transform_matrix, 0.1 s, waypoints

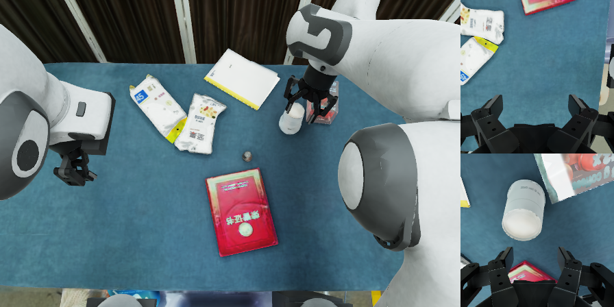R 548 -210 121, -37 21 -91, -48 -88 0, 58. L 337 242 331, 4 0 -100, -100 2 -4, 85. Camera 135 -15 873, 36 0 -93, 2 -100 1
right matrix: 0.795 -0.484 -0.365 0.548 -0.438 -0.875 0.206 -0.210 -0.419 -0.004 -0.908 0.121; gripper: 0.058
left matrix: -0.023 -0.999 0.035 0.337 -1.000 0.023 0.001 0.242 -0.002 -0.035 -0.999 0.331; gripper: 0.085

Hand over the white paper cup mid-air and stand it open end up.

right matrix: 0.746 -0.570 -0.343 0.562 -0.517 -0.821 0.241 -0.208 -0.419 -0.003 -0.908 0.119; gripper: 0.057
